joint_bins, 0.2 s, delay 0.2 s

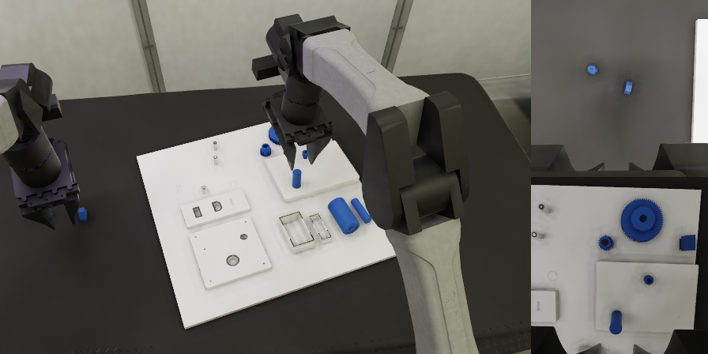R joints 12 130 122 -68 0 0, 448 -157 91, 24 5 -97, 21 -98 0, 34. L joints -4 107 91 -58 -6 -15, 373 232 107, 27 8 -96, 21 -98 -2, 26. Camera -121 -5 711, 66 -10 -75, -16 -99 -1

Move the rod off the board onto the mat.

128 128 128 128 128 128 121 128 128 127 129 127 128 90
